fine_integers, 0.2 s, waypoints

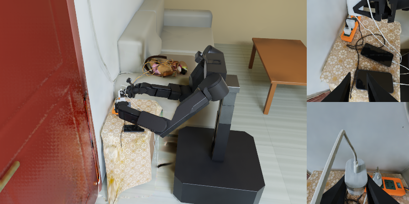R 612 -107 180, 94 6 -34, 6 -100 0, 30. L 563 79 185, 19 -74 -65, -97 -26 0, 26. Camera 162 1500 1239, 11 -82 -56, -99 -14 0
61169,-10731,18007,-25396,-796,-17810,2990,56251,7936,18540,19518,-15031,9016,2595

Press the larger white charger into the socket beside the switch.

61899,-14063,17389,-25487,-578,-17837,1452,55845,8334,18511,19474,-15121,9103,2680
